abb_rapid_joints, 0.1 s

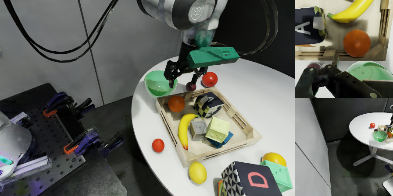R joints -41 25 22 -121 -14 143 -73, 544 -190 150, -1 1 -100, -89 45 1, 88. Camera 152 -399 500, 50 49 -71, 73 -68 5
MoveAbsJ [-41.1,24.9,21.6,-120.9,-14.2,142.9,-73.0], vmax, fine, tool0;
g_MoveTo 88.2;

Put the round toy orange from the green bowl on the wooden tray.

Stop;
